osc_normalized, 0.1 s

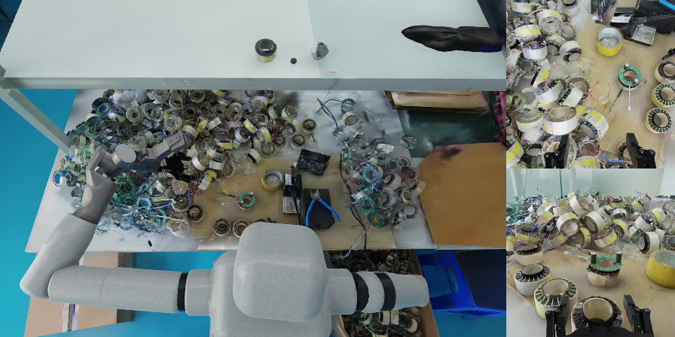R 242 -3 48, 77 63 -8, 63 -78 1, 69. L 397 252 243, 23 -61 -76, -94 -35 -1, 70. Camera -26 52 1165, 42 -2 -91, 0 -100 2

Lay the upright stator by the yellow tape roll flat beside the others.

[-0.001, 0.000, 0.029, 0.000, 0.000, 0.000, -1.00, 0.000, 0.000, 0.000, 0.000, 0.000, 0.000, -1.00]
